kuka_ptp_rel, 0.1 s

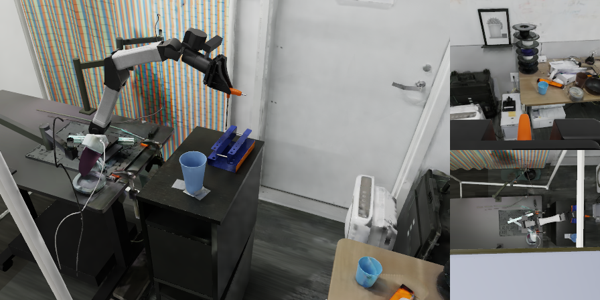R joints 13 117 133 -35 15 6, 563 88 297, 95 -5 -32, -5 -100 -1, 16. Camera 982 -1000 872, -30 76 -58, 93 38 2

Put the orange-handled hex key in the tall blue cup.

PTP_REL {A1 -1.51, A2 -3.10, A3 -4.33, A4 2.65, A5 -0.51, A6 -0.59}
GRIP(0.0)
